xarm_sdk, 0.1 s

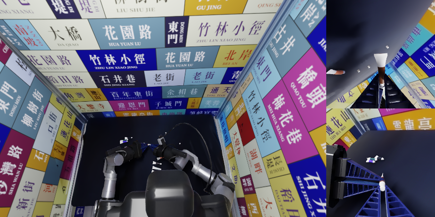R 421 81 115, 52 77 -38, 63 -64 -44, 10. L 429 111 100, 51 -63 -58, 81 13 58, 11. Camera 45 -12 1314, 49 -1 -87, -3 -100 -1
right.set_servo_cartesian([420.8, 81.2, 115.2, -130.9, -54.4, 1.1])
right.set_gripper_position(86)
left.set_servo_cartesian([428.9, 111.5, 100.5, 135.1, 35.1, 69.0])
left.set_gripper_position(92)

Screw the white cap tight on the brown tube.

right.set_servo_cartesian([421.7, 85.1, 113.2, -130.8, -54.5, 1.2])
right.set_gripper_position(27)
left.set_servo_cartesian([429.1, 111.3, 100.8, 135.1, 35.1, 69.0])
left.set_gripper_position(74)
